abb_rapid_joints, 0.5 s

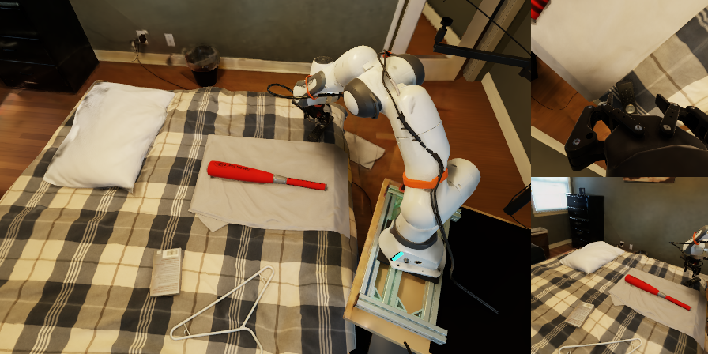R joints -26 45 -18 -100 20 142 57, 483 -454 110, 0 -1 -100, 92 -39 1, 87. Camera 231 620 1187, 24 -53 -81, -91 -42 0
MoveAbsJ [-26.2,44.7,-18.2,-99.8,19.9,142.3,57.1], vmax, fine, tool0;
g_MoveTo 86.6;

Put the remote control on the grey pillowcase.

MoveAbsJ [-33.8,50.0,-15.8,-91.1,18.0,138.9,43.9], vmax, fine, tool0;
g_MoveTo 87.0;
